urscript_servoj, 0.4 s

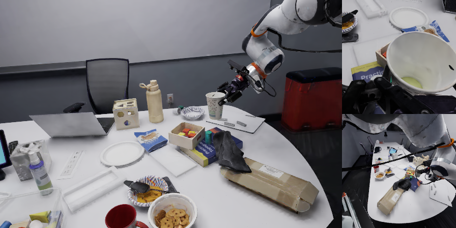R joints -15 46 -13 -89 74 107 45, 708 -106 232, 37 77 -52, 91 -41 5, 81. Camera 14 595 618, 77 -49 -41, -57 -82 -8
servoj([-0.2598, 0.8004, -0.2213, -1.5492, 1.2946, 1.8623, 0.7820])
rq_move(19)

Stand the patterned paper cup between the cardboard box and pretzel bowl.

servoj([-0.2536, 0.7679, -0.2332, -1.5888, 1.2585, 1.8335, 0.8141])
rq_move(21)
